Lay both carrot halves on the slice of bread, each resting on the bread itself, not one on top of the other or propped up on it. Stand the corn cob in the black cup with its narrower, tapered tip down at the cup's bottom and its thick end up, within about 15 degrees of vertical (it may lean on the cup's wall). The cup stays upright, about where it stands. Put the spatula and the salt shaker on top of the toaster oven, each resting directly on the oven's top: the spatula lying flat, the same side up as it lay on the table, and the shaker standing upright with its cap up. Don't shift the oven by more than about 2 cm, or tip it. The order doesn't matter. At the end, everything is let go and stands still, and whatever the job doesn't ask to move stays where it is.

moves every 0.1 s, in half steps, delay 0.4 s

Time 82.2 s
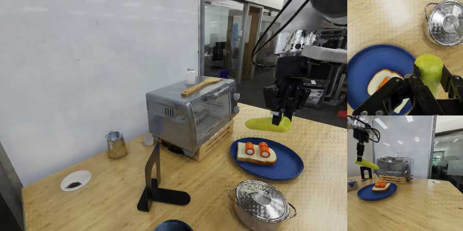C524 R566554347490595471403484479033e653448287

R406458422455522506490
R428464437466516506490
R453472457476508506490
R469474468483504505490
R476476473487500505490
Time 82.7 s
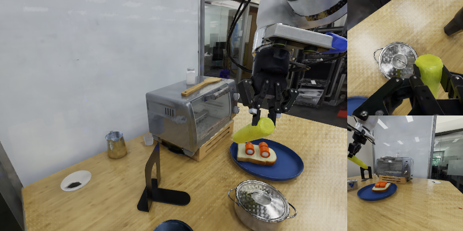C524 R545547331478581446403478508033e644448293

R478476474487500505490
R481478475487500505490
R481480475489498505490
R483484481492498506490
R489490489495498504490
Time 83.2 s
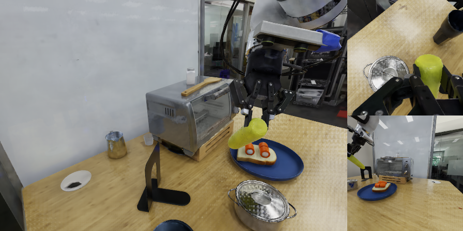C524 R542546329476578442403479513033e642448294

R496496495
hold
hold
hold
hold
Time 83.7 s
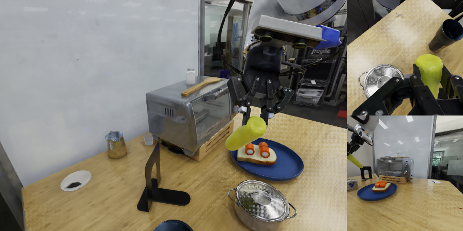C524 R539544325474574438403478514033e641448294

hold
hold
hold
hold
R486496487497502499490
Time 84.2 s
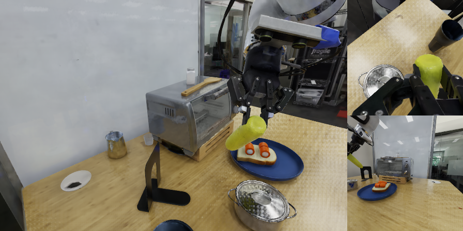C524 R539544326474574438404478514033e641448295

R471490473496504500490
R441482447478512500490
R415476427465522500490
R398474413454528498490
R389476408446532495490
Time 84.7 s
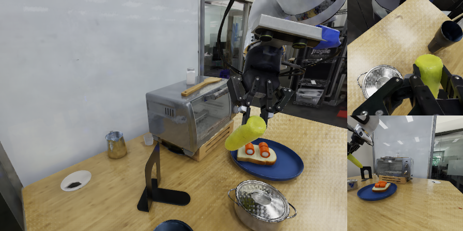C524 R538543324473573437404476514033e641448295

R387478407441534494490
R387480407439534493490
R387484407439534493490
R388490404439534493490
R406504416451526492490
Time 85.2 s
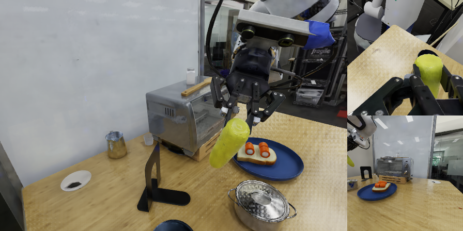C524 R520537308459551424409479535033e635449296

R422520429466520491490
R452548457483514490490
R472568479492510491490
R485584495499506492490
R492596501500504494490
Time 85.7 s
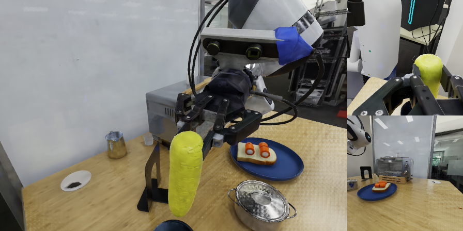C524 R500534290445521419417494555032e625452298

R494602502502504495490
R494602502
R494602502
R494600500
R494592500
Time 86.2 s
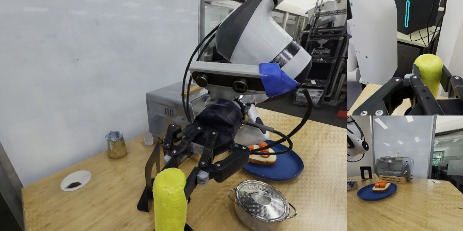C524 R497547287443519420418499558032e616455301

R494586500
R494568500
R494554500
R493534499
R493518499
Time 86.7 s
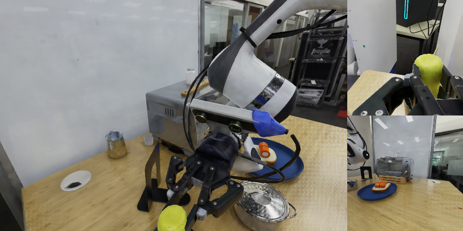C524 R497564288443520420419499558032e607460304

R496508500
R497504499
hold
R499504498
R500504500
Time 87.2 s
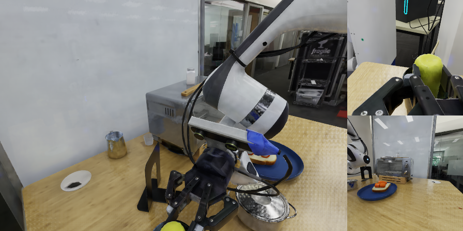C524 R497570288443520420419499558032e602464306

R500506500
R503506501
R502504499
hold
hold
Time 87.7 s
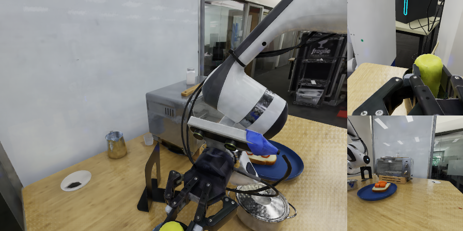C524 R496570288443520421419499558032e602464306

hold
hold
R502498499499500498540
R502498499499500498540
R502498499499500498540
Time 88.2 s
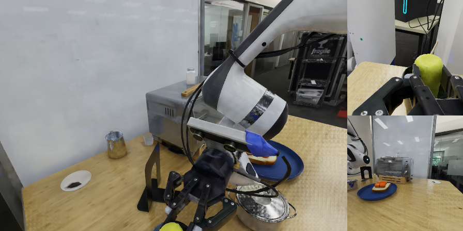C524 R496570288442521421419499559032e602464306

R502498499500500500534
R502498499500500500524
R502498499500498500514
R510488509500498500505
R517478519
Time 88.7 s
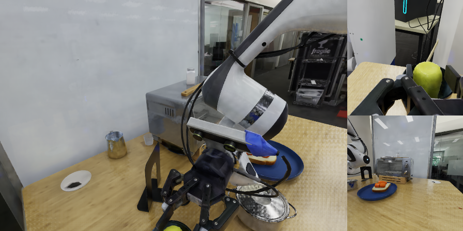C524 R496570288442521421419500559060e602464306

R532454541
R548432556
R560416566
R567410567
R562424550
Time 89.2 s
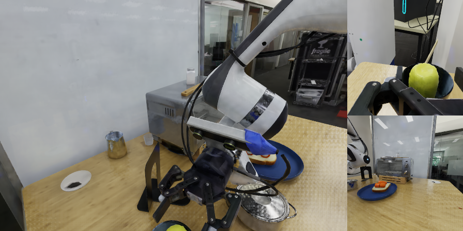C524 R496570290442521421419500559075e604463307

R553440534
R540462511
R530480498
R523490492
R520494491
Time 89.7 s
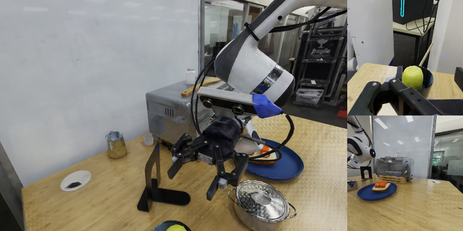C524 R503557303441521422420499560075e612458307

R519494494
R517492495
R514492496
R508492499
R504494498
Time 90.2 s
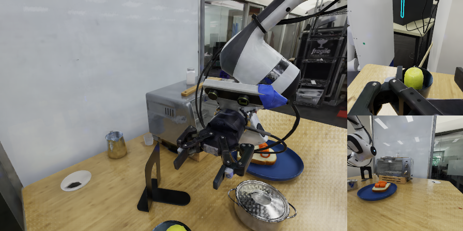C524 R505555303442521421420500560075e615457306

R502498499
hold
hold
hold
hold
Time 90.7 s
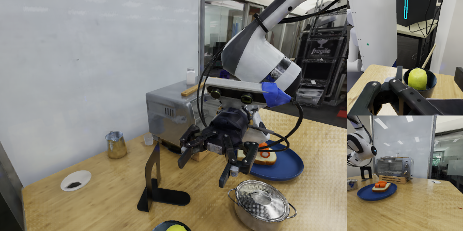C524 R507554303443520420419500558075e616456306

hold
hold
hold
hold
hold
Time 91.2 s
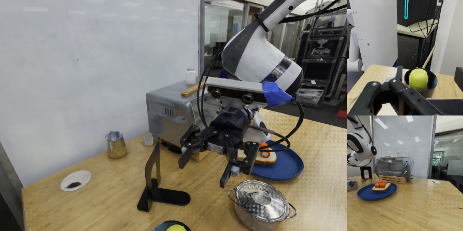C524 R507554302443521420419500558075e616456306

hold
hold
hold
hold
hold
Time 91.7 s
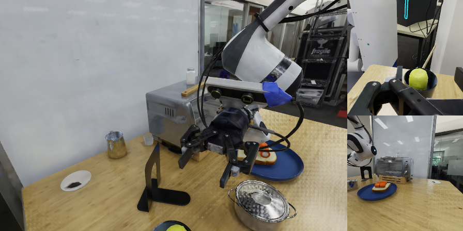C524 R507554302443521420419500558075e616456306

hold
hold
hold
hold
hold
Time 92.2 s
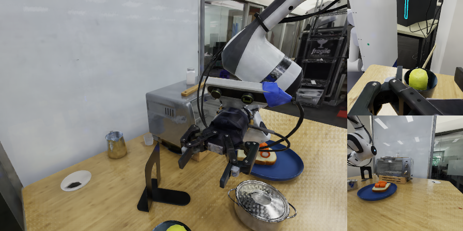C524 R507554302443521420419500558075e616456306

done
